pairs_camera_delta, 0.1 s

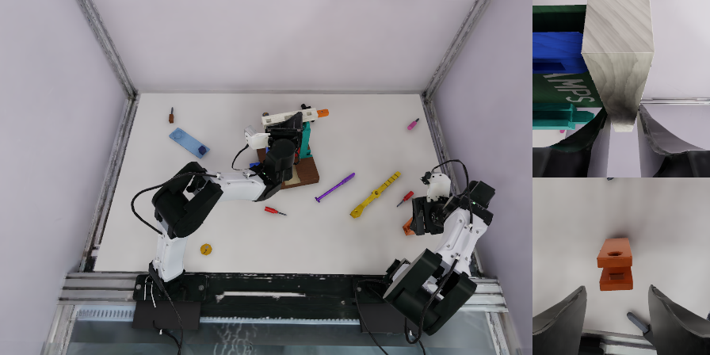R 446 130 950, -6 -1 100, 99 -14 6, 55. L 86 -168 958, 5 -87 50, -1 -50 -87, 20. Camera 990, -1 -49 -87

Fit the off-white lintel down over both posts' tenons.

R: position x=+0 y=+0 z=+0 rotation rx=+0.0 ry=+0.0 rz=+0.0 grip=+1 | L: position x=-2 y=-1 z=+5 rotation rx=-0.2 ry=-0.2 rz=+0.1 grip=-19
